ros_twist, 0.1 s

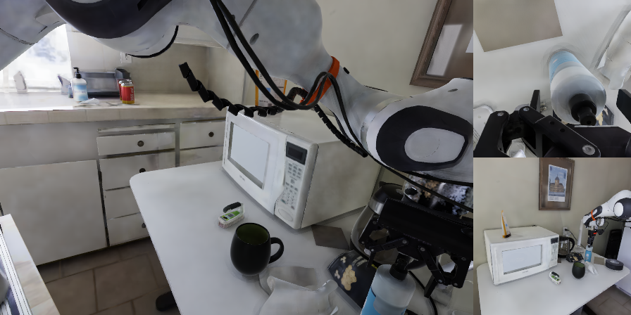R 537 -523 172, -2 1 -100, -9 100 1, 88. Camera 69 -517 526, 71 60 -38, 67 -74 9

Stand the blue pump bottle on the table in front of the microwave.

twist: {linear: {x: 0.001, y: 0.000, z: -0.004}, angular: {x: -0.01, y: -0.03, z: 0.03}}
gripper: {position: 0.048}
